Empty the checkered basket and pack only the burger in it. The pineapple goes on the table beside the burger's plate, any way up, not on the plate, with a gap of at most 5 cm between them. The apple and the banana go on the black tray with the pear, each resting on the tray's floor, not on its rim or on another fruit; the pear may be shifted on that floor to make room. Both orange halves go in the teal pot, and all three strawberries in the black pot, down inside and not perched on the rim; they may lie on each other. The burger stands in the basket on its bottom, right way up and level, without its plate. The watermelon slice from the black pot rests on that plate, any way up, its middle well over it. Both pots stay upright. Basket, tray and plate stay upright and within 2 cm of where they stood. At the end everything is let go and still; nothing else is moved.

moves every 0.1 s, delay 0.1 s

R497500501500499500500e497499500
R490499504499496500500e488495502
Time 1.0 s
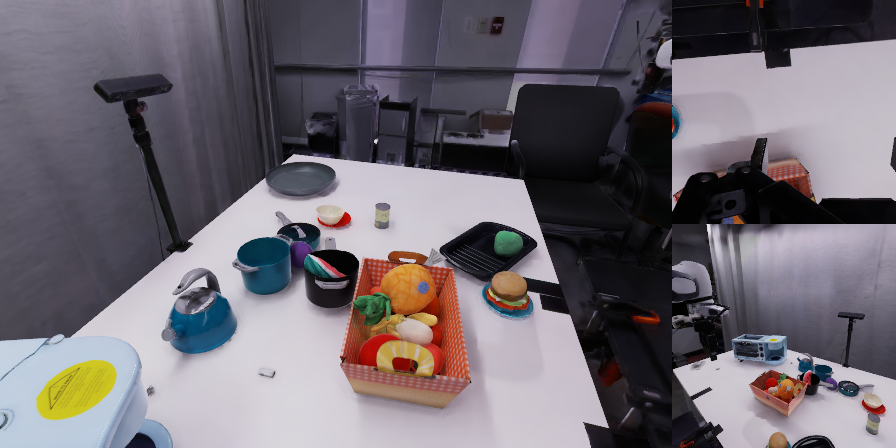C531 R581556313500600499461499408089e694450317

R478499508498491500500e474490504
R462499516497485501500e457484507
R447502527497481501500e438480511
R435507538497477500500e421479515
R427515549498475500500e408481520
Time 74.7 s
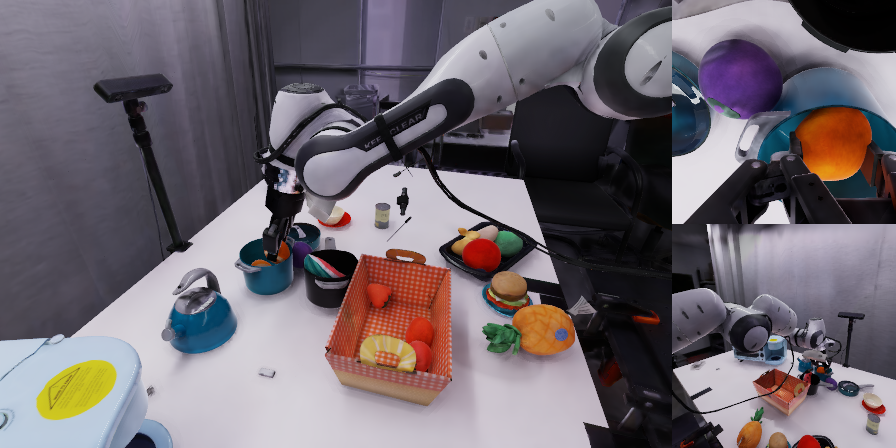C531 R468612407478597509476504403043e590516364

R493509499500500502518
R495508500500500502512
R499497500
R502486500
R503471500
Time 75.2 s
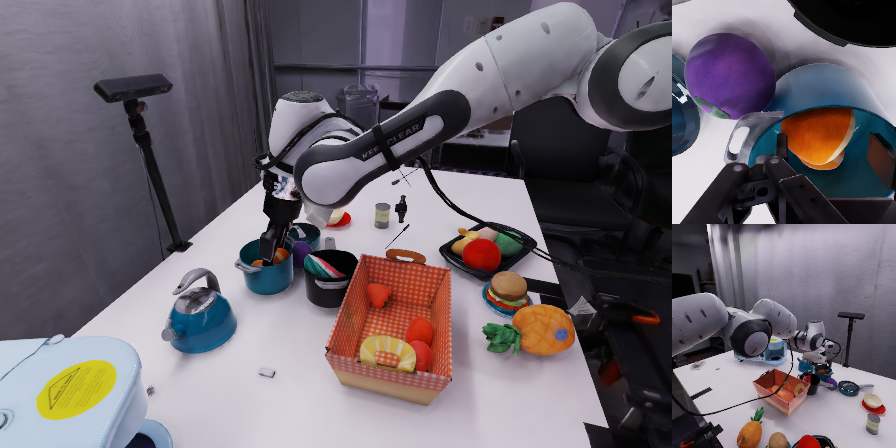C531 R465614407475596509476503403061e590518364

R504460499
R504451499500500498528
R506446498499500497528
R510460496499500496526
R513475496499500495516
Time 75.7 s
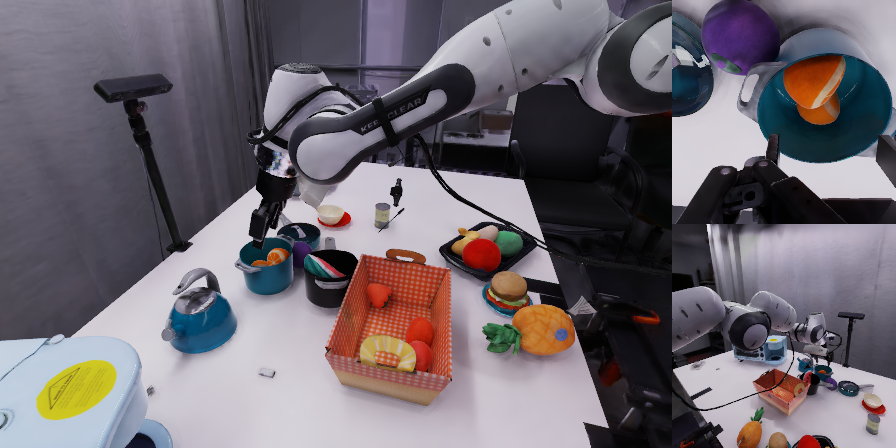C531 R462601408472595511475503403077e590514364

R515489496499500495507
R515498496499500495500
R515500496499500495500
R515499496499500495500
R514498496499500496500
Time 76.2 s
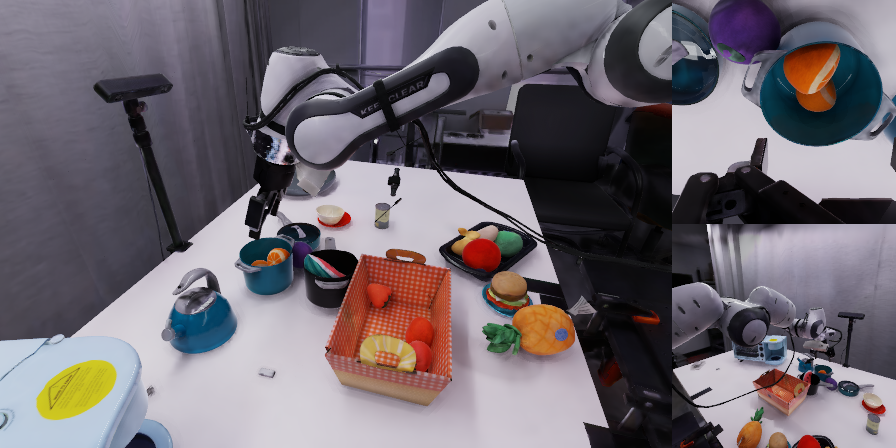C531 R462597408473596510475504403089e591510363

R512498497499500497500
R510501497
R508503498
R505504498
R501504498
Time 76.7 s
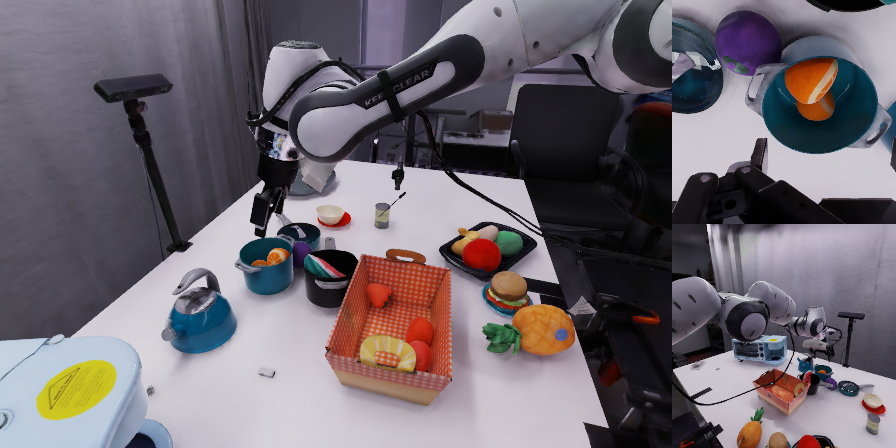C531 R466596407476597510476504403089e592507364

R498502499
R496500500
R496499500
R496499500
R496499501
R496500501
R496500502
R497500502
R497500502
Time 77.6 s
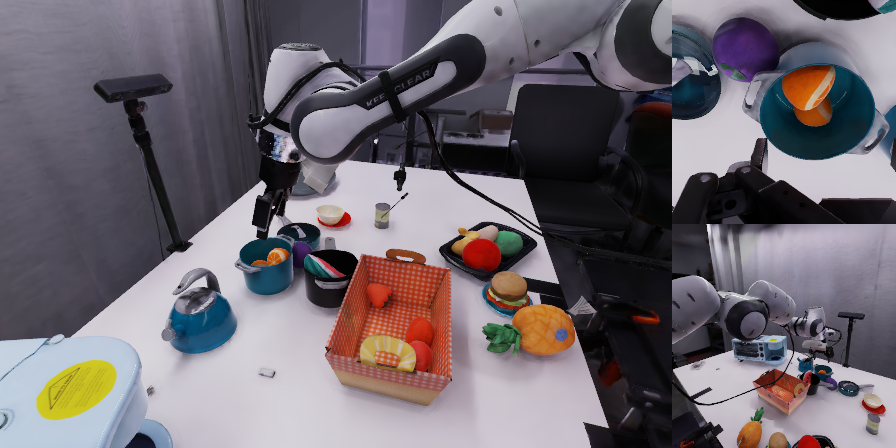C531 R466597407476597509476503403089e592506364

R498500501
R498501501
R498501501
R499501499e499503499
R499501495499502500500e499499498
R500500489499505500500e500493496
R502499481498508500500e501485494
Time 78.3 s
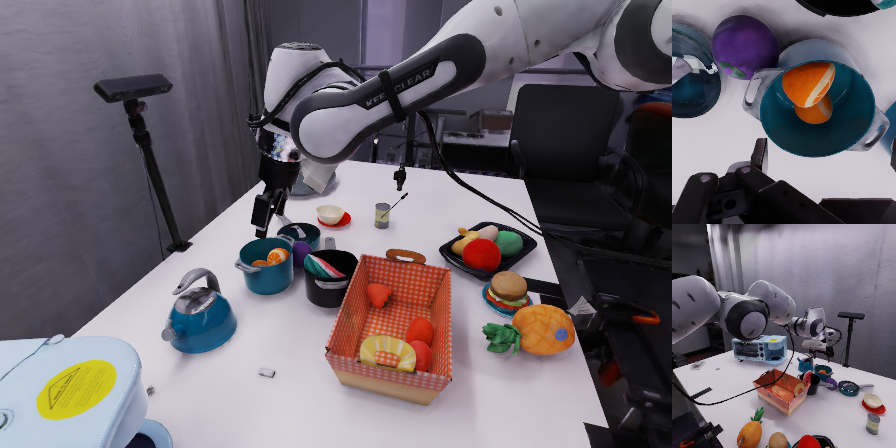C531 R466597406476597509473502404089e592506363

R506499472497510501500e503476491
R513498465496513500500e506465488
R522497461496516500500e510454486
R531494460496519499500e514445484
R541493459496522498500e518439481
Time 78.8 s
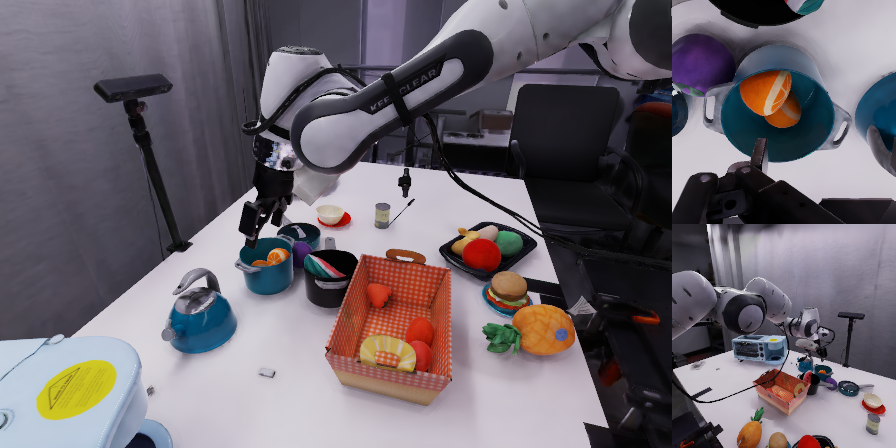C531 R464597395473596507457495410089e593500360

R551493459495524498500e523434479
R561493460494527498500e527431477
R570493462494529499500e532430475
R579493464494531499500e537430473
R586493465493532499500e542431472
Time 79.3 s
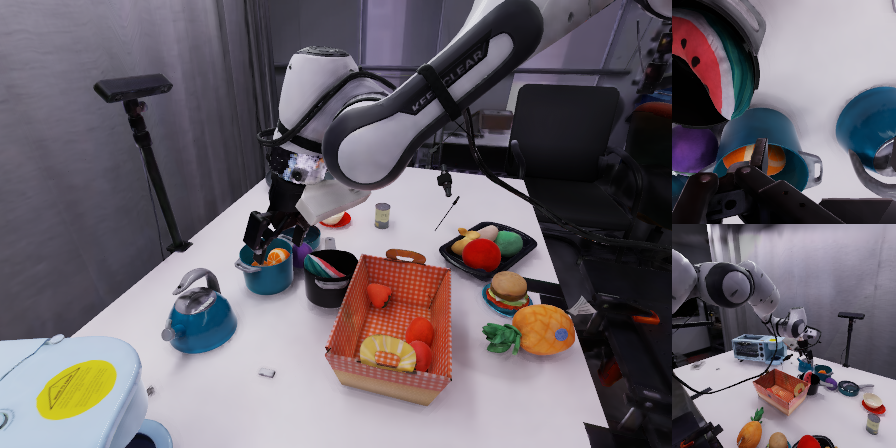C531 R477596379474596507430487430089e598483354

R593492467493533499500e546434471
R597492469492534500500e550437471
R599491471492535500500e553441471
R601491472492534500500e555446472
R600491474493533501500e556451474
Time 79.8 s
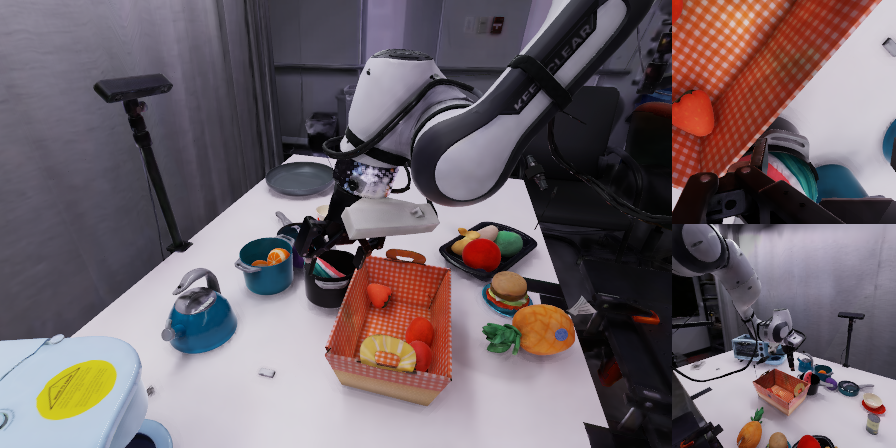C531 R504596368477597507407480468089e610465346

R597492475493532501500e556456475
R593492476493531502500e555461477
R586493478493528502500e552467479
R579493480494525502500e549472482
R569493482495522502500e545476484
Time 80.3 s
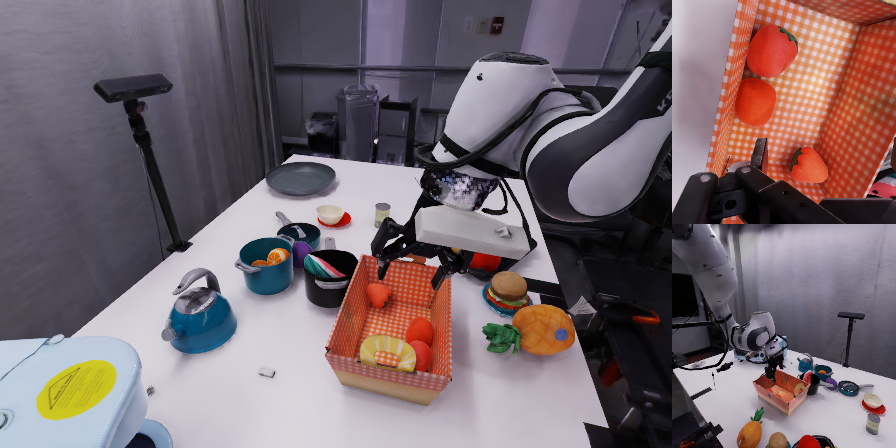C531 R533597360477597507403477507089e625454340

R558493485495519501500e540481487
R546493487496514501500e534485489
R533493490498509501500e526489492
R520493493499505501500e519492494
R512493495
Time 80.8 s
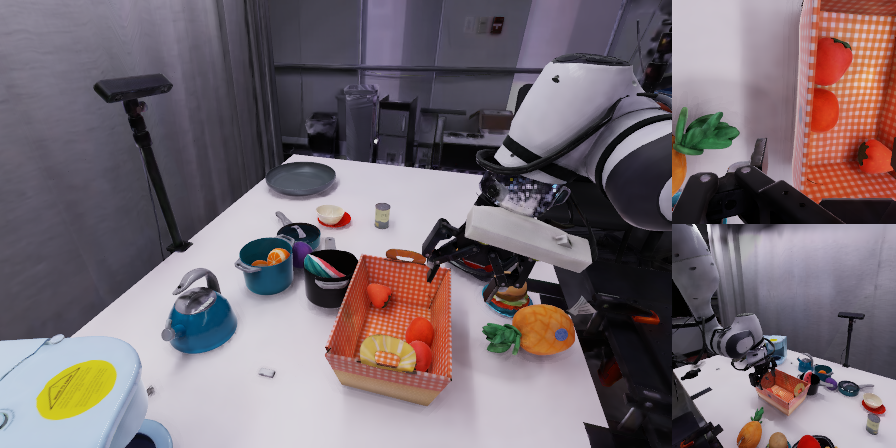C531 R547597357478597506406477525089e633449337

R507494496
R505495497
R505495497
R505495497
R505496497
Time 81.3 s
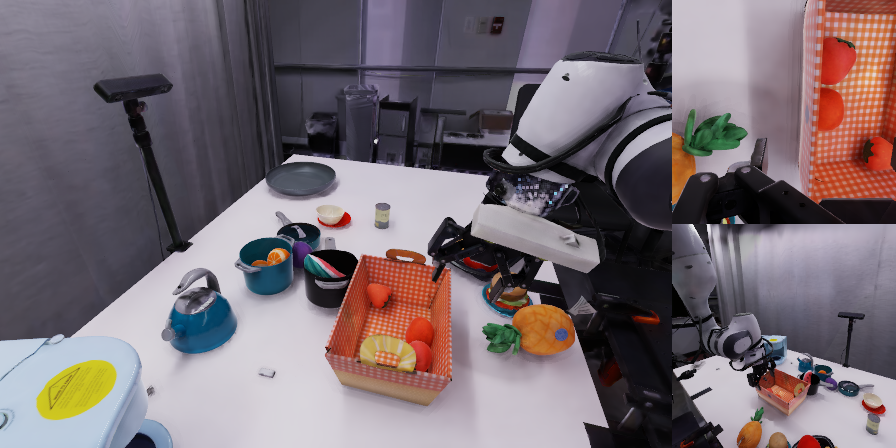C531 R549596356477597506406476526089e635448336

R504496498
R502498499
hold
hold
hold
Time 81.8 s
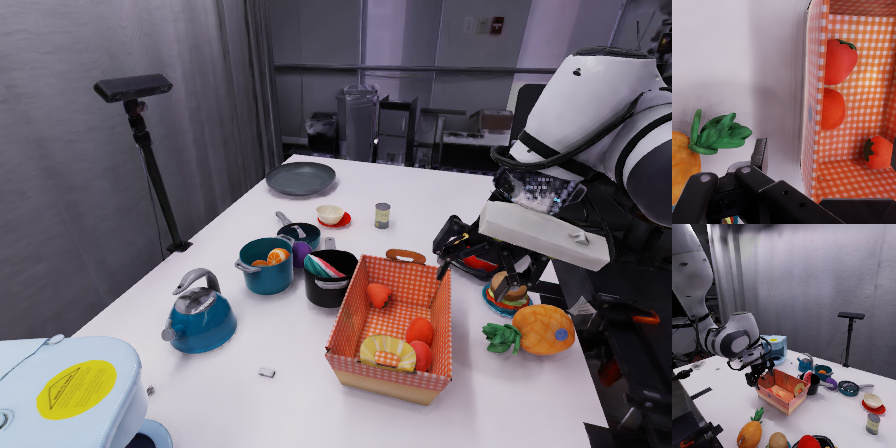C531 R550595356477597506407476526089e636448335

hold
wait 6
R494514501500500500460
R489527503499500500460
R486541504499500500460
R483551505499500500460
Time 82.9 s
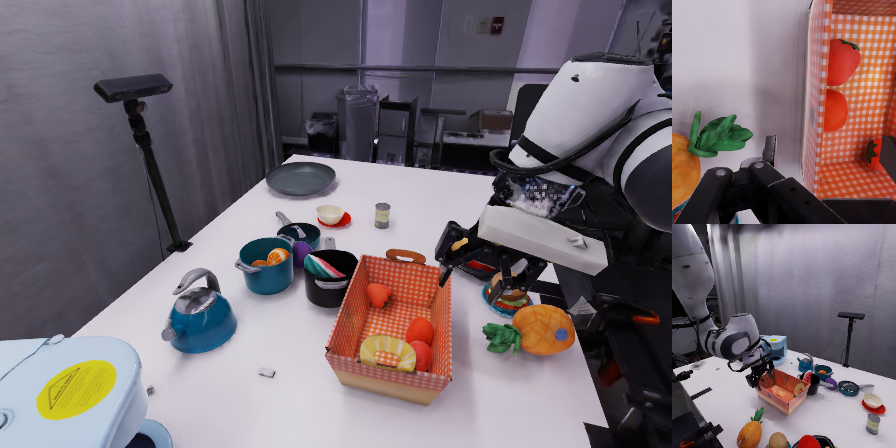C531 R550598356477597506407476526067e632450336

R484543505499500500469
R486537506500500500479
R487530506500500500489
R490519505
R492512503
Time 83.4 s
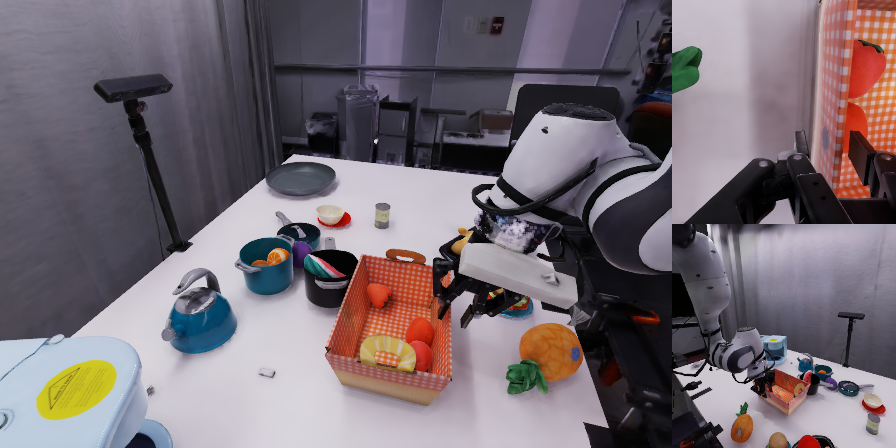C531 R547611356478597506406477527036e620456340

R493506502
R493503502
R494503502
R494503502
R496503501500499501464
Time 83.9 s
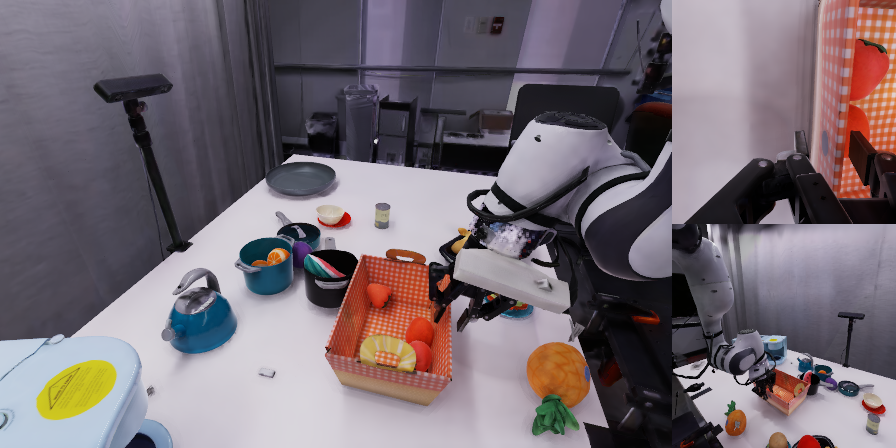C531 R546612357477597506407477527036e618458340

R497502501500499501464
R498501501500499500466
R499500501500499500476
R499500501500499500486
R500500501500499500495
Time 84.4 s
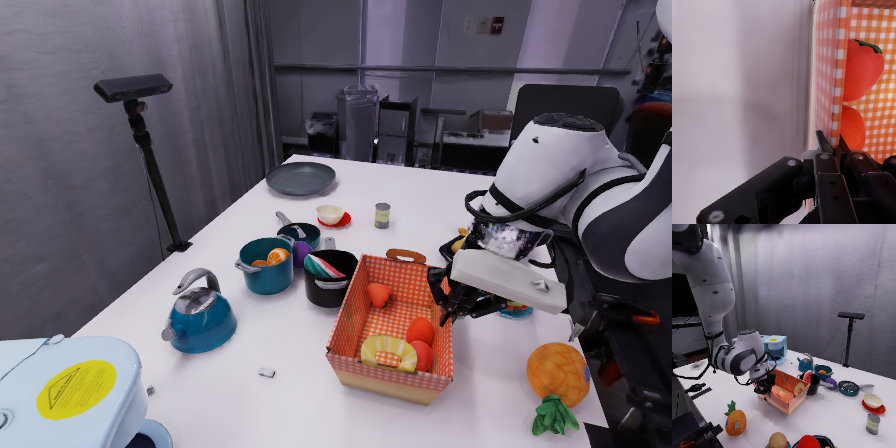C531 R545613357477597506407476527006e617458340

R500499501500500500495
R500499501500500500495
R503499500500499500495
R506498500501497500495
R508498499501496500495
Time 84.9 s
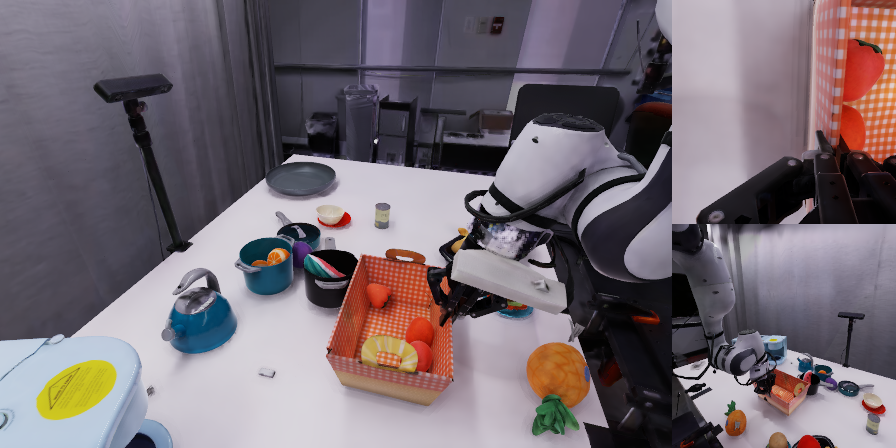C531 R545613357477597506406476526006e617458341

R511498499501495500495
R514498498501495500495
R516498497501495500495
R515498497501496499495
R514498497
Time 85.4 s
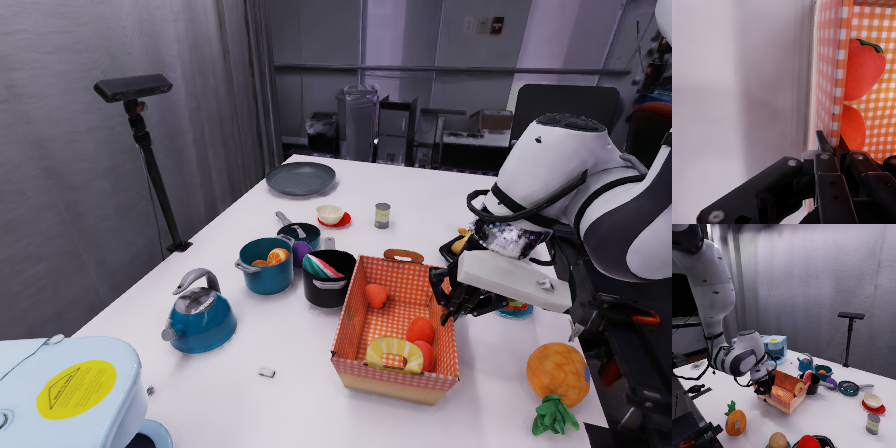C531 R546613357476597506405475520006e617458341

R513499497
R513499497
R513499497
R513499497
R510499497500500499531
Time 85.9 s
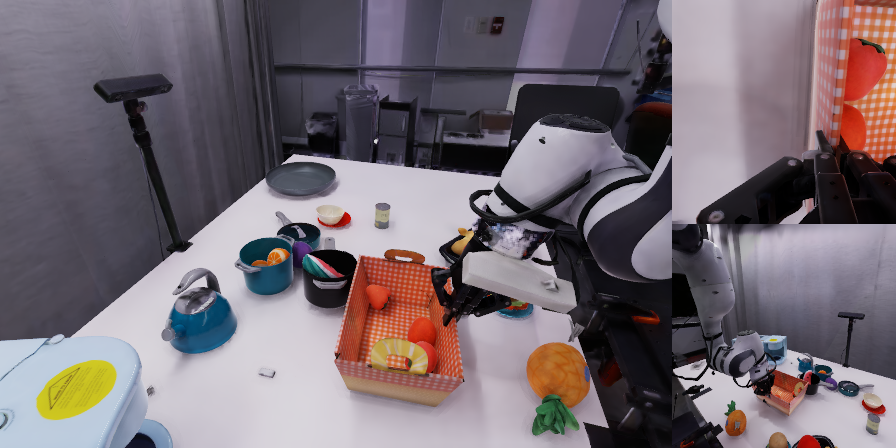C531 R547613357476597506405475519006e618458341

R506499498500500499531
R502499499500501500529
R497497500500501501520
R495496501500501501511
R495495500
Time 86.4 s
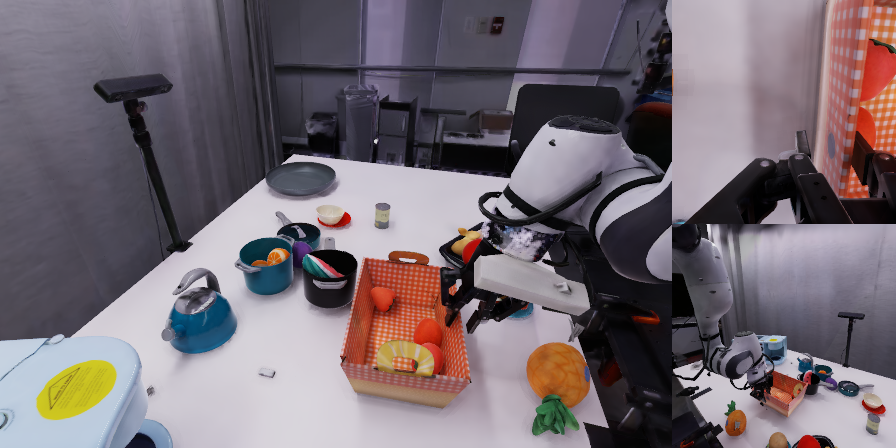C531 R551613356478597505404477518036e619457341

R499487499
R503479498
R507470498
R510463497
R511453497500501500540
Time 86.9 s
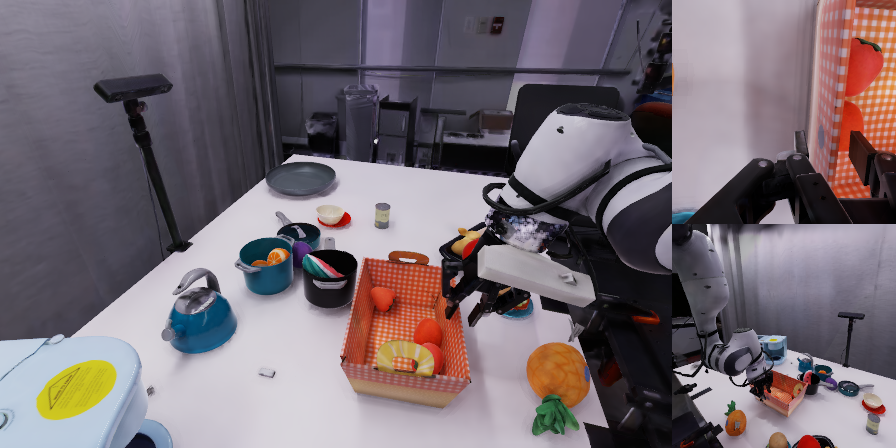C531 R551607356476597506405476518036e625453339

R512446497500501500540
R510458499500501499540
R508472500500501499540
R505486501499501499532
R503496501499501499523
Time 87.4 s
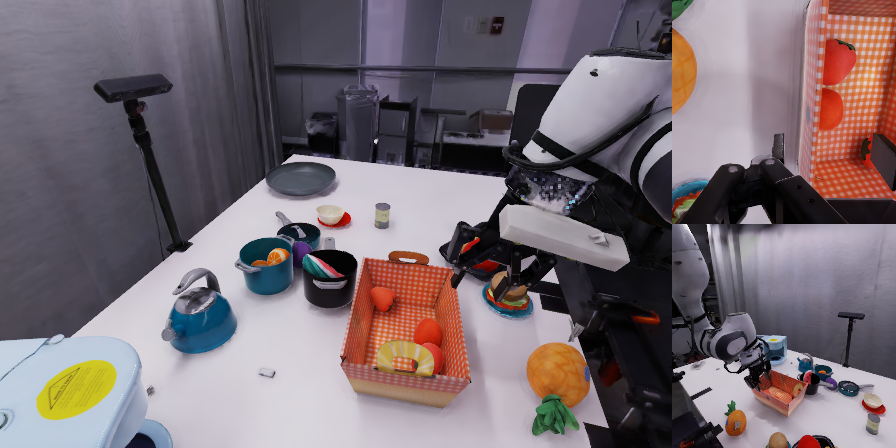C531 R554594355476597507405475518070e639447335

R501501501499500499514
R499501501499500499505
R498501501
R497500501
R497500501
